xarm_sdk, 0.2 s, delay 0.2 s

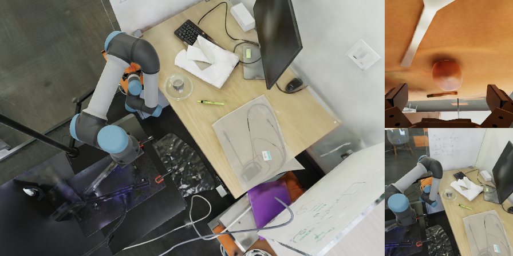R 308 486 -112, 25 75 -61, -94 33 1, 85. Camera 104 -432 1309, 19 24 -95, 79 -61 0
arm.set_servo_cartesian([307.8, 485.7, -112.3, 178.7, 52.5, -110.3])
arm.set_gripper_position(848)

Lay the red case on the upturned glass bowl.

arm.set_servo_cartesian([310.4, 489.0, -116.9, 179.3, 54.3, -106.3])
arm.set_gripper_position(850)
